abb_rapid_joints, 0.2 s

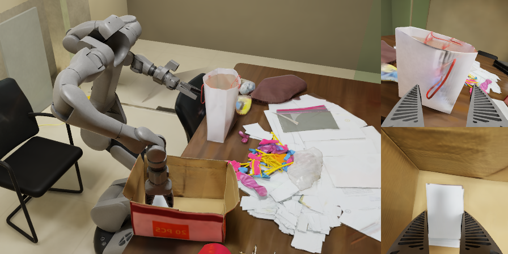R joints 63 -79 -166 -113 3 -4 55, 363 -360 36, -4 9 -100, 92 38 0, 81. L joints 159 -18 -8 -166 -19 13 -16, 298 266 215, 93 2 -36, 14 -94 30, 119. Camera 902 -1456 1265, -29 77 -56, 94 35 0
T_ROB_R: MoveAbsJ [63.0,-78.9,-166.2,-113.2,3.2,-4.4,55.5], vmax, fine, tool0;
T_ROB_R: g_MoveTo 80.8;
T_ROB_L: MoveAbsJ [159.0,-18.0,-7.7,-165.8,-19.3,12.7,-15.6], vmax, fine, tool0;
T_ROB_L: g_MoveTo 119.0;

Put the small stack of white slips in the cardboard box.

T_ROB_R: MoveAbsJ [61.2,-78.1,-165.5,-112.7,3.3,-4.6,54.4], vmax, fine, tool0;
T_ROB_R: g_MoveTo 55.7;
T_ROB_L: g_MoveTo 118.8;
